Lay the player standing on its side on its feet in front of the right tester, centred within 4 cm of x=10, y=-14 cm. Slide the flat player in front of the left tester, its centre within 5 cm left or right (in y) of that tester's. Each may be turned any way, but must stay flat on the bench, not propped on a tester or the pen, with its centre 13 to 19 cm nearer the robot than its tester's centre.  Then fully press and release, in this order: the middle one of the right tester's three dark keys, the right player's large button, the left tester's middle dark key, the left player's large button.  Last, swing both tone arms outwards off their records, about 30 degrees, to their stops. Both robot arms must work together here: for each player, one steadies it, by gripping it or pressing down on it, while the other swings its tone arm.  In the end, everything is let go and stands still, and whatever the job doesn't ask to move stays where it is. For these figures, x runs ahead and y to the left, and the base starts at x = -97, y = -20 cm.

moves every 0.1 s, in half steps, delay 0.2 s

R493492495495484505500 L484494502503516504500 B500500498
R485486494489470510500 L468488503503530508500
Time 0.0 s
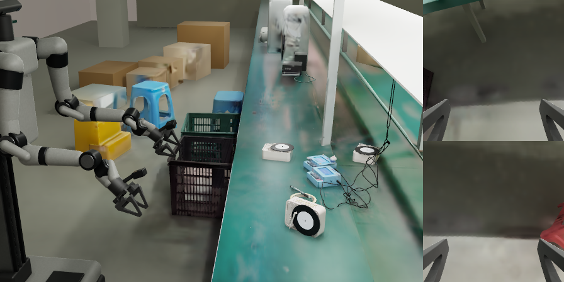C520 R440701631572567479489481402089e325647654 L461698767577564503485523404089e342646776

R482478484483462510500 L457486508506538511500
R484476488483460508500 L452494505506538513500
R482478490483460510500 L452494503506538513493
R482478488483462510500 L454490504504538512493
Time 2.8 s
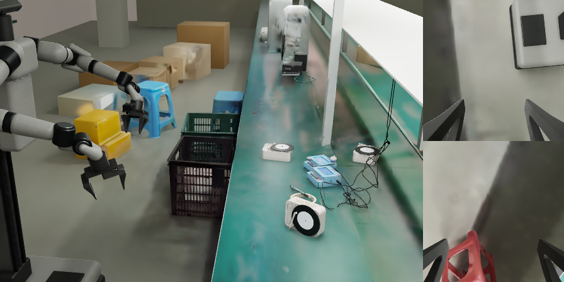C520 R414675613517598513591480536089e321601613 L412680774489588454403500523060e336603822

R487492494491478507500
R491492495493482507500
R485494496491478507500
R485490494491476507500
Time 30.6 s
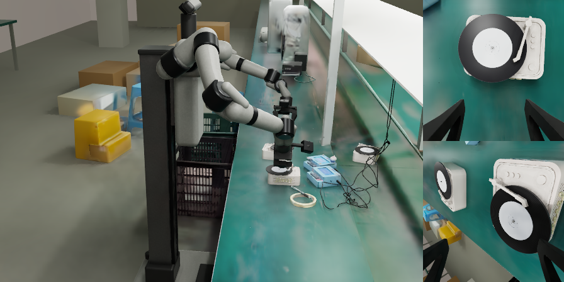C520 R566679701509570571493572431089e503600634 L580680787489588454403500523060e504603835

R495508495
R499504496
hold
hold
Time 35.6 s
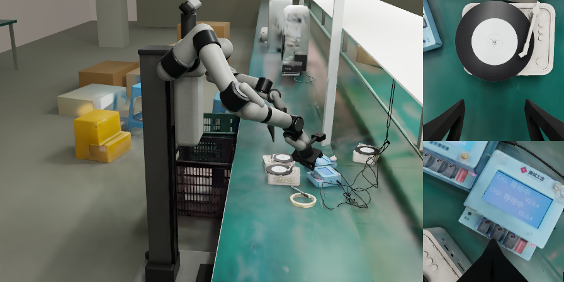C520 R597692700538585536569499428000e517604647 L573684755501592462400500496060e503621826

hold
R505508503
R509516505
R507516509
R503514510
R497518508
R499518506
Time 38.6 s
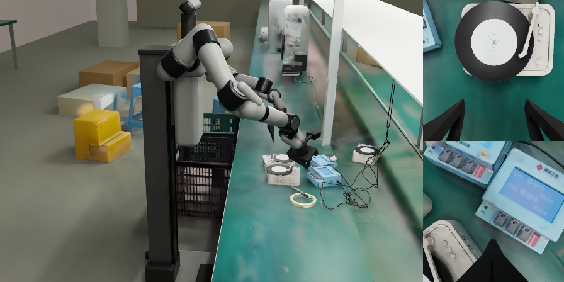C520 R589691701536585538572501430000e514601643 L573684755501592462400500496060e503621826

R468488488
R476490489497498496500
R485490492
R491496493
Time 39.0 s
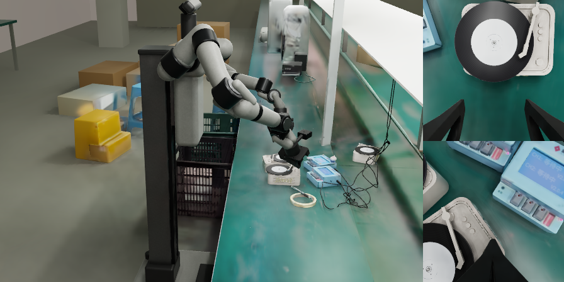C520 R583689700536584540573501432000e510599639 L573684755501592462400500496060e503621826

R499502492
R501508494
R499512494
R497516492
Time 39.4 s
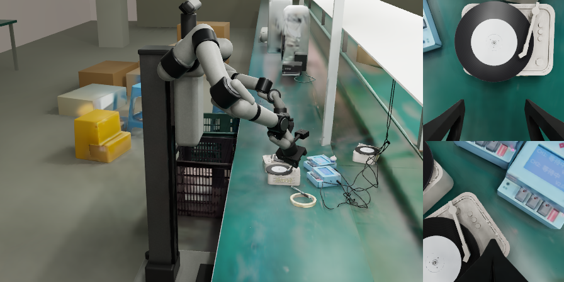C520 R581690700537584541574500433000e509599638 L573684755501592462400500496060e503621826

R499512494
R501504496
R502500498
R503498495
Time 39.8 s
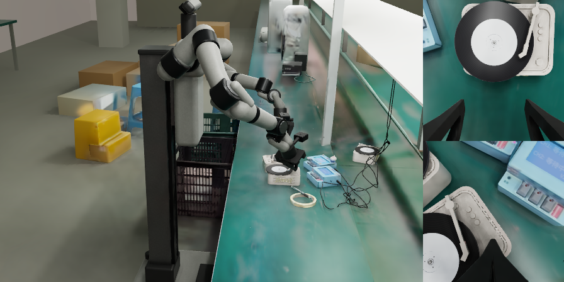C520 R580692699536584540574500432000e509600639 L573684755501592462400500496060e503621826

R503498495
R503498495
R503498495
R503498495
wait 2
R500504500
R500510500
R498512502
R495512507
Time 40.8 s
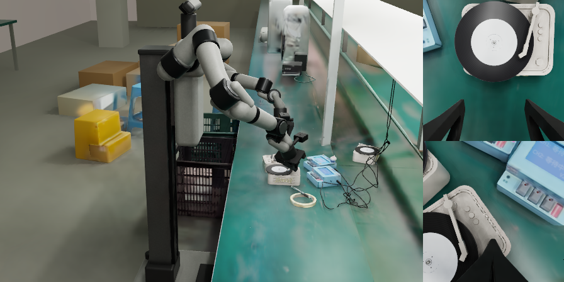C520 R581693699537584539573499432000e509600639 L573684755501592462400500496060e503621826

R495512509
R495512505
R497510505
R497508505
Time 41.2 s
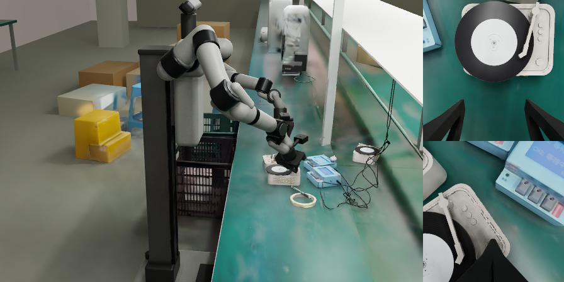C520 R581694699538584539573499432000e509601639 L573684755501592462400500496060e503621826

R497506505
R497506507
R497506507
R495504507
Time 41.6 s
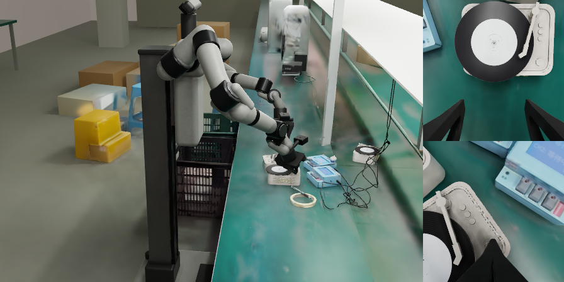C520 R581695699538584539573499432000e509601639 L573684755501592462400500496060e503621826

R495504507
R497504507
R497504507
R497502505
R497502505
R497502505
R498478502502498502500 L479504483490508501479
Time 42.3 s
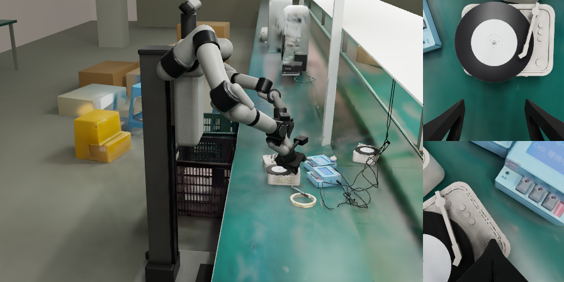C520 R581695699538584539573499432000e509602639 L573684755501592462400500496060e503621826

R500454502 L457508466480516501479
R518448526500496500500 L441512458476518501468
R540456543498494498500 L436518463477516505481
R530476540 L463510479486510502489e489488510
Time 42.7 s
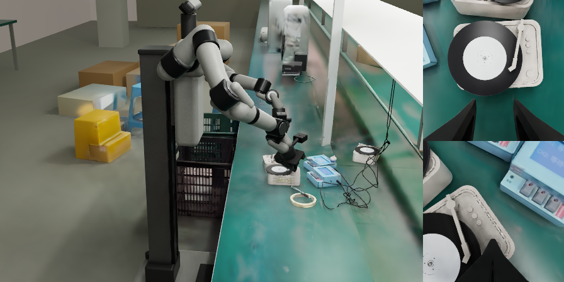C520 R580692700536584540574500433000e509601639 L569684750499589454400500504033e501622827

R533482544 L478512487490506501484e499484510
R537492545498496500500 L478514485490508501484
R540488557 L476514485488508502495
R542484567500494500500 L482524490494504501500
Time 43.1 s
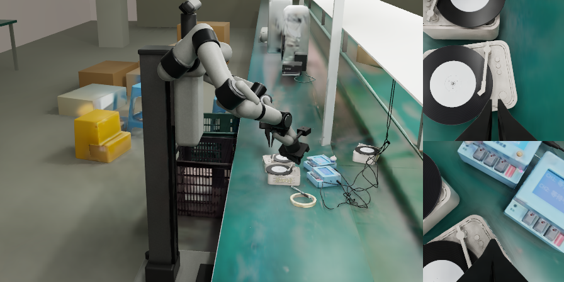C520 R587689709535585540576500435000e515602644 L560686744493582444401500513000e497622828

R543486559498494500500 L490534499
R542486555500494498500 L498534502e506500497
R525484537e518512526 L500520502e510492503
R522494527 L501510506
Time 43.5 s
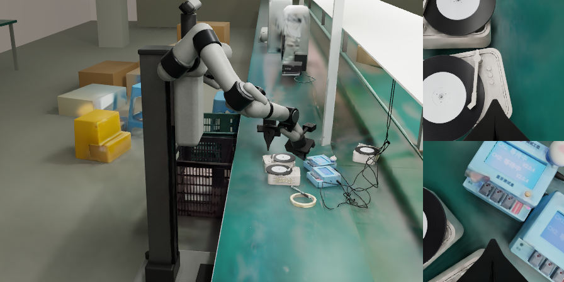C520 R594688721533585542578500437000e521605652 L557690742491580441401500515000e496622827

R519504523498498502500 L509500507
R512508531 L503504506
R512502527 L505504505
R510498513 L505504505e513484506
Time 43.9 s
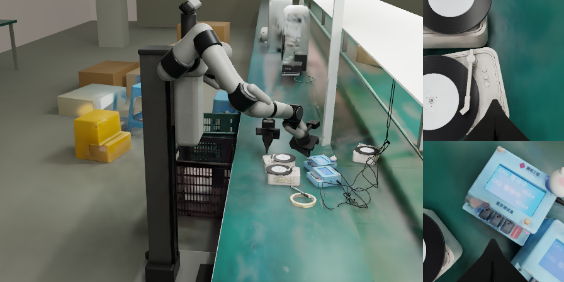C520 R597688725533585541579499438000e524607657 L556691742491580441401500515000e497622828

R505506505 L503502504e515482506
R504510499
R504514499
R504512501
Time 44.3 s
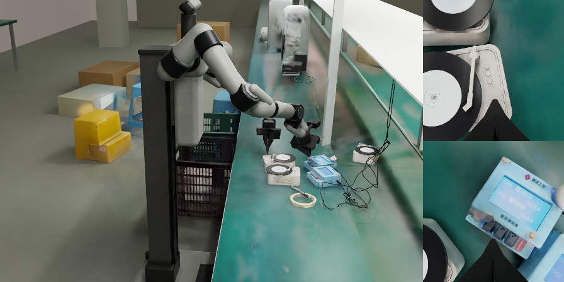C520 R599690728533585541579499439000e526608660 L557691743491581442401500515000e499620828

R507510505
R507506503 Le515482504
R504502501 Le515482504
L505498503
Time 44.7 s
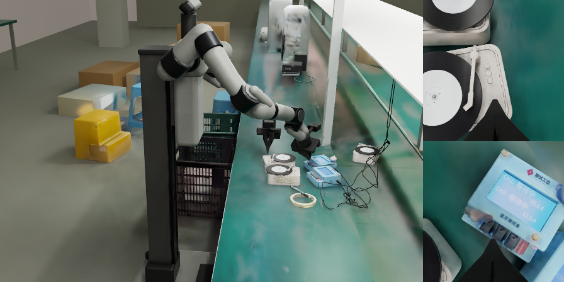C520 R599692728532585541579500439000e526609662 L557692742491580441401500515000e499620828

R502496502 L506498501
R504496499
R502496500
hold
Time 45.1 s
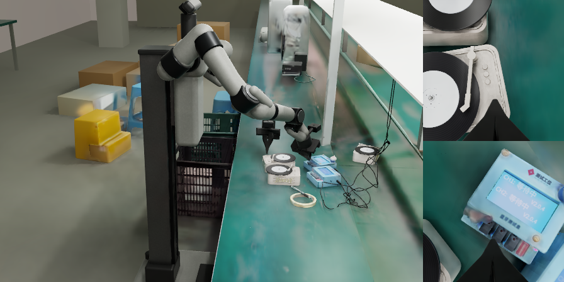C520 R599693728532585541579500439000e526609662 L557692743491581441401500515000e500618829

hold
hold
L496500499
hold
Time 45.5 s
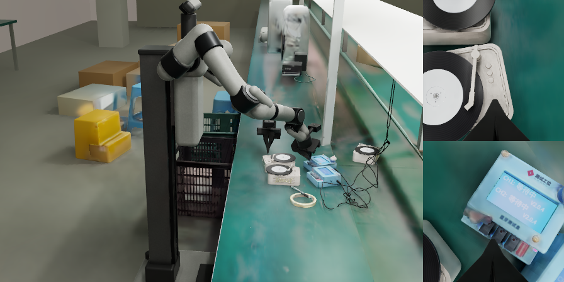C520 R599692729532585541579500439000e526609662 L558692743491581442401500515000e500618829

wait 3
R506508501
R508516503
R508514503
R501516506
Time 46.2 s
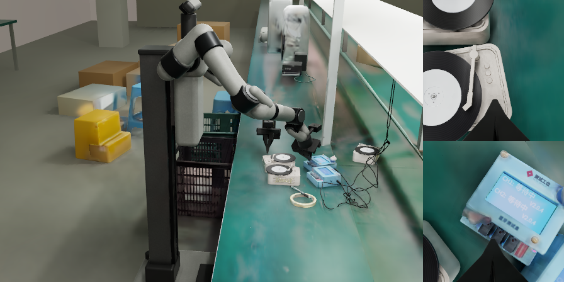C520 R601693728533585541579499439000e527610663 L557692743491581442401500515000e500618829

R503516506
R502516502
R499514504
R499512504
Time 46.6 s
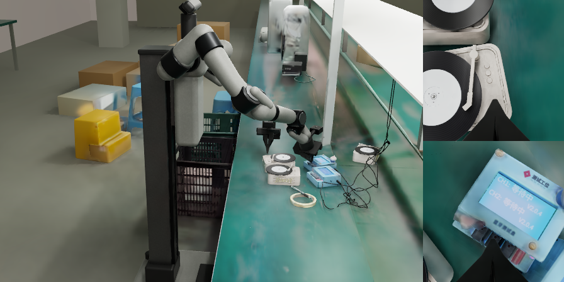C520 R602695728532585541579500439000e527611664 L557692743491581442401500515000e500618829

R498510502
R498508500
R498508502
R498508502
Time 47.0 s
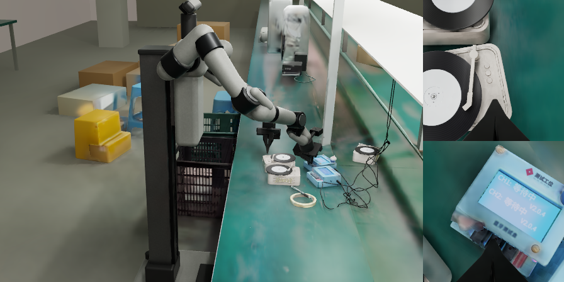C520 R602697729532585541579500439000e527611665 L557692743491581442401500515000e500618829

R496508503
R496506501
R496506501
R496506501
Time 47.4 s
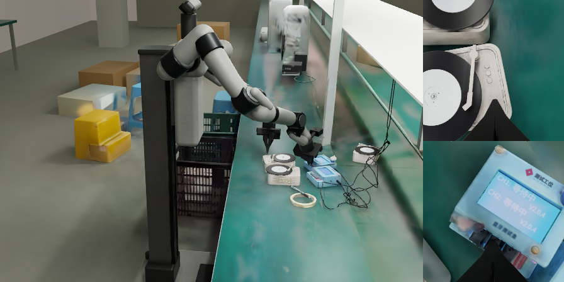C520 R602697729533585541579500439000e527612665 L557692743491581442401500515000e500618829

R496506501
R496506501
R496504501
R498504500
R498504500
R496488499 L500506502
R493474497 L500510502
R496472499 L500510502
R503472492 L500508502
R503472490 L502506502
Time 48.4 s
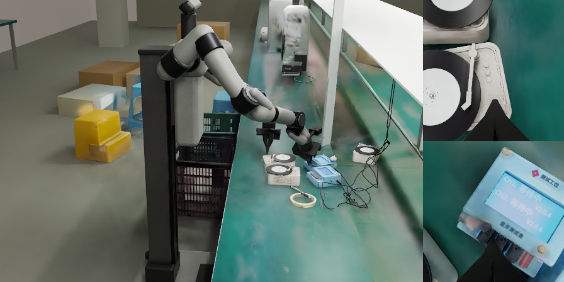C520 R600696730531585543579501439000e527611665 L557692743491581442401500515000e500618829

R503472492 L502508502e510490501
R505474493 L502508502e512488500
R505476493 L507502503
R505482493 L511502505
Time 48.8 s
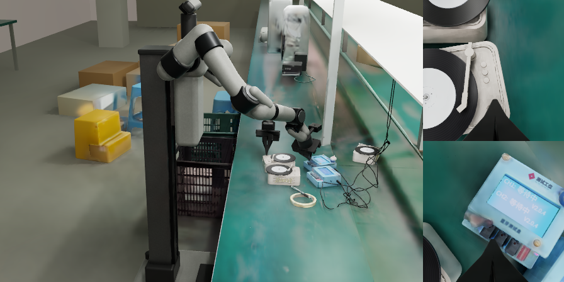C520 R600692729532585543579501439000e526610662 L555694742490580441401498515000e501618828

R505488495 L507506503
R505492493 L505508503
R505490495 L504506501
R505490495 L504504501
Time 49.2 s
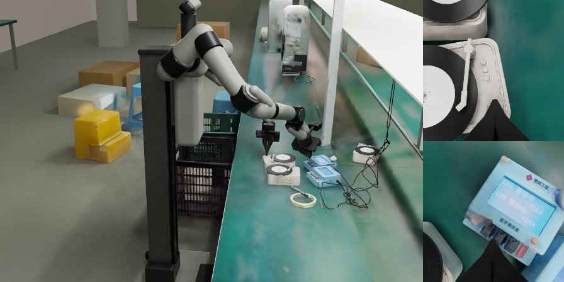C520 R600691729532585543579501439000e526609662 L557695743491581441401499515000e502617828

R505490495 L504506501e508492501
R504492497 L502504500e508492501
R502496500 L502502502
L505500503
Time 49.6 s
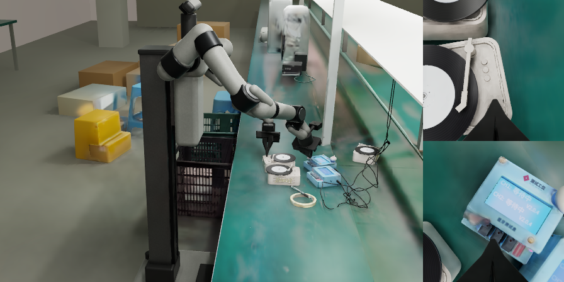C520 R600690729532585542579500439000e527609662 L557695743491581441401500515000e502617828

L504502501
L504502501
L503502504
hold
hold
L502502500
L502504500
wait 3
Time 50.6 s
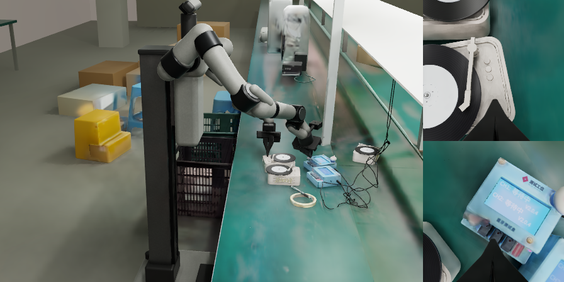C520 R601690729533585542579500439000e526608660 L558695743491580441401500515000e503615829

hold
R478496501508488501500 L500472502
R458490502516478502500 L500442500
R467494495512484502500 L500448500
R468496488512484502500 L509466493496494499514
R456490500518476501500 L506478487494488501512
R445492500519474503500 L503486481492484501526e508488501
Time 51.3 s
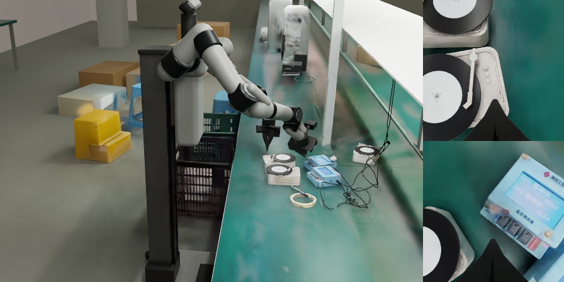C520 R594689729526582552585506448000e524606656 L558689743492580441401500514000e504612830

R454496492515478504500 L503492477492486501516e510490499
R471496496510486503500 L500496484496492501509
R480504505506492499500 L511496492498490498517
R483514510504496499500 L506496487494488501516
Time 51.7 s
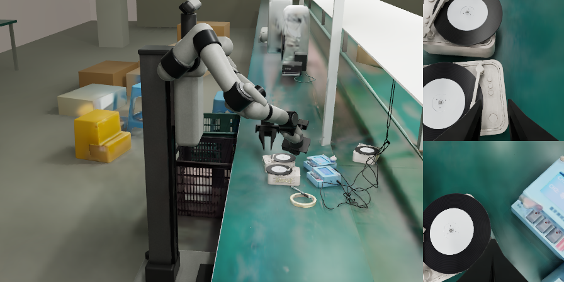C520 R584687729515575565592513463000e520605650 L558687740497577436400500504026e505611830

R482518513 L502496484494490501510
R483518508502498502500 L500496488496494501500e508496497
R489512506 L501504492e512494496
R496506503 L501508494498498502500
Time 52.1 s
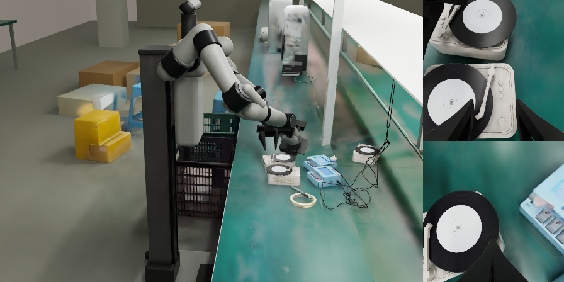C520 R582689730514574566593514465000e519605650 L560687738502575434400501497041e505611830

R498504502 L509508495
R498504502 L503510490498498500500
R498504502 L501510492
R498504502 L497504494
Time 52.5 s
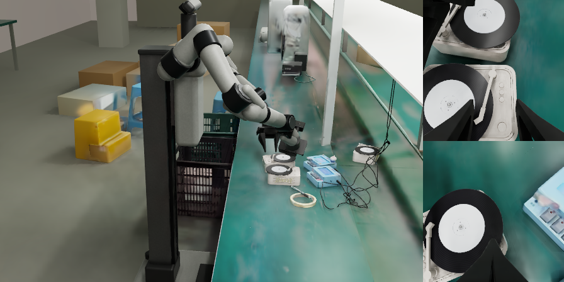C520 R582689730514574566593514465000e519606650 L560689737503575434400499495041e506612829

R498502502 L497502496e506492499
L495500497e506492501
hold
L504494499
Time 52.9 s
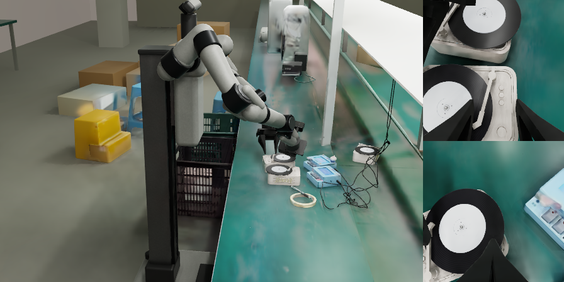C520 R581690731514574566593514465000e519606650 L559690737502575434400498495041e506613828

L504494497
L502496498
L502496498
hold
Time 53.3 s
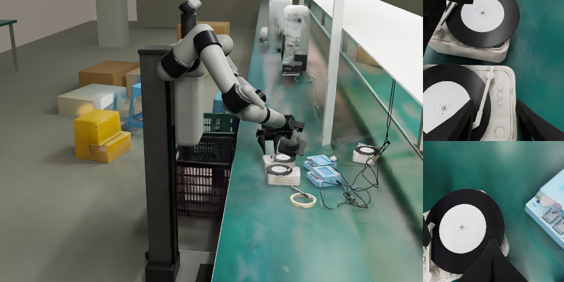C520 R581690731514574566593514466000e519606650 L560690737502575434400499495041e506613828

R496508503 L506504499
R492514503 L510510497
R495516505 L508512497
R498516502 L502514500
R500512500 L494514503
R499508496 L490512503
